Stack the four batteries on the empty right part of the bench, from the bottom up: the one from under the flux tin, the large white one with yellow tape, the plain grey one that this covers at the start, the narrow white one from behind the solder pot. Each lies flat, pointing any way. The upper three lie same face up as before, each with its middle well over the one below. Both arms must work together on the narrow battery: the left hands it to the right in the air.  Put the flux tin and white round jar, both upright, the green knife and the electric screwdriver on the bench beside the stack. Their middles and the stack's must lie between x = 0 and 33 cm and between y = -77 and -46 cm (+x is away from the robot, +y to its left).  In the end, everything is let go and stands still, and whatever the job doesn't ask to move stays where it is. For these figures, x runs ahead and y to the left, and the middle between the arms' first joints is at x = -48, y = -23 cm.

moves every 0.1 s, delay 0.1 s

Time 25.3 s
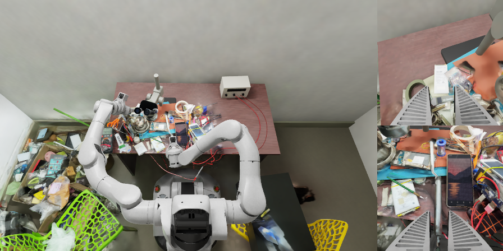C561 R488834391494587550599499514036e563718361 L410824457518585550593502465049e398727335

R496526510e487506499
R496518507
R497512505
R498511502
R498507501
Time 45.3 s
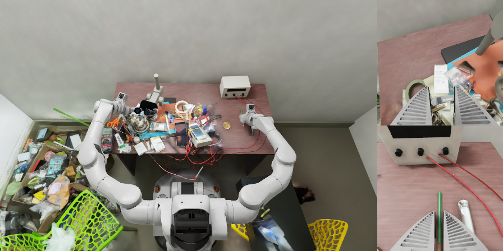C561 R611846462500581559600499501015e617751334 L410824457518585550593502465049e398727335

R500476497
R500463496
R491448491501499501500
R482440484501497501500
R465451475501493500509
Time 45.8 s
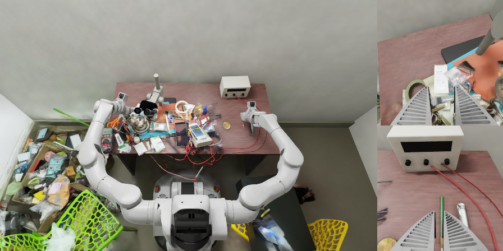C561 R608832458500581559600499502015e622746330 L410824457518585550593502465049e398727335

R452466470501491500509e514495480
R443477466501490501512e511501482
R443489460499489500508
R442490460499489500511
R442483465501489500508
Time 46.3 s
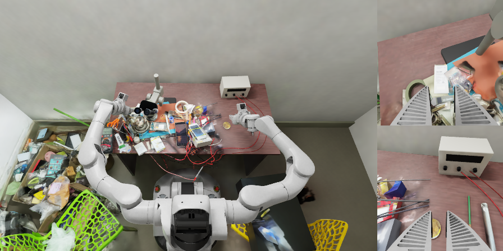C561 R583817444490580559598499519030e628742323 L410824457518585550593502465049e398727335

R441484466501490501511
R439484468501491501508
R438486470502491501510e495509506
R436487470502491501507e492512510
R435501462499492500510
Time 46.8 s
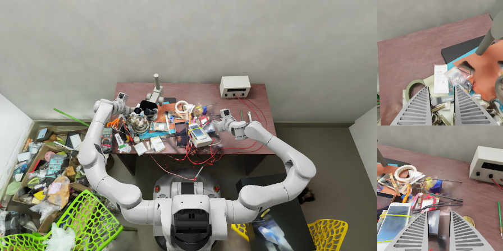C561 R554809429480578559594498534045e628743323 L410824457518585550593502465049e398727335

R434498465500492501507
R432495469501493501510
R433498468500494501507
R431499468500493501509
R431500468500493501507
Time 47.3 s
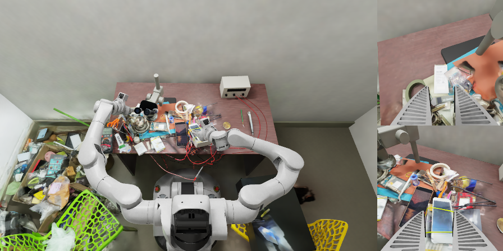C561 R523809413474578557590498544058e619747333 L410824457518585550593502465049e398727335

R431496472502494502514
R432483484505495502511
R431487488505496502506e448444548
R430494487504496501500e436454543
R429501488504496501500
